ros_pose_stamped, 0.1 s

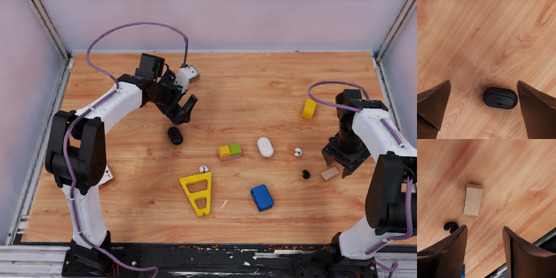R 257 -336 73, 3 -25 -97, -75 -65 15, 48. L 444 119 89, 39 -52 -76, -79 -61 1, 85. Camera -160 -5 943, 50 3 -86, 2 -100 -3
right_pose: {position: {x: 0.2573, y: -0.3359, z: 0.0732}, orientation: {x: 0.905, y: -0.406, z: 0.066, w: 0.110}}
right_gripper: {position: 0.0480}
left_pose: {position: {x: 0.4440, y: 0.1193, z: 0.0891}, orientation: {x: 0.842, y: -0.412, z: 0.311, w: 0.158}}
left_gripper: {position: 0.0855}

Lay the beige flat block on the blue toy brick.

right_pose: {position: {x: 0.2705, y: -0.3348, z: 0.0531}, orientation: {x: 0.853, y: -0.507, z: 0.100, w: 0.072}}
right_gripper: {position: 0.0481}
left_pose: {position: {x: 0.3983, y: 0.1396, z: 0.0679}, orientation: {x: 0.858, y: -0.477, z: 0.163, w: 0.095}}
left_gripper: {position: 0.0851}
